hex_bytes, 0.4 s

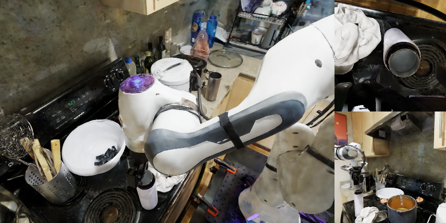R -69 561 286, -1 100 0, -40 0 -92, 78. Camera 806, 0 71 70, 100 0 0

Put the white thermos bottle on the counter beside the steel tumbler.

8027FC801800800800000
